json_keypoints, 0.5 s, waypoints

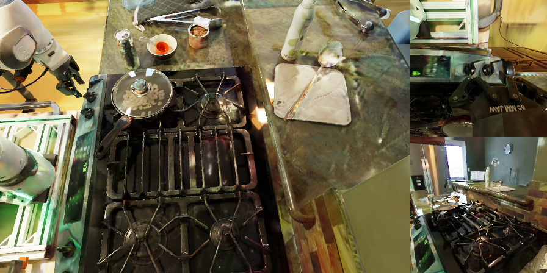R 143 293 41, 14 -2 -99, -1 100 -2, 56. Camera 559 -309 798, 3 46 -89, 100 -5 0
{"arm": {"points": [125.8, 295.7, 159.3, 143.6, 255.7, 41.4, 142.5, 331.2, 39.8]}}

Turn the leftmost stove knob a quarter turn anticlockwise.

{"arm": {"points": [134.3, 298.0, 124.4, 152.0, 260.1, 5.7, 150.3, 335.9, 5.5]}}
